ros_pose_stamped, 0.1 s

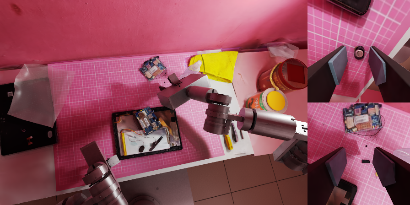R 525 -138 47, 43 18 -89, 38 -93 0, 44. L 286 132 12, 0 1 -100, -94 -34 -1, 36. Camera 317 78 743, 21 -21 -95, -18 -97 17
right_pose: {position: {x: 0.5247, y: -0.1379, z: 0.0472}, orientation: {x: -0.953, y: -0.187, z: -0.235, w: 0.048}}
right_gripper: {position: 0.0439}
left_pose: {position: {x: 0.2860, y: 0.1322, z: 0.0119}, orientation: {x: -0.818, y: 0.576, z: 0.003, w: 0.006}}
left_gripper: {position: 0.0358}

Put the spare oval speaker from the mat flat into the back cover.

right_pose: {position: {x: 0.5248, y: -0.1381, z: 0.0471}, orientation: {x: -0.953, y: -0.187, z: -0.235, w: 0.048}}
left_pose: {position: {x: 0.2858, y: 0.1323, z: 0.0102}, orientation: {x: -0.818, y: 0.575, z: 0.002, w: 0.006}}
left_gripper: {position: 0.0309}
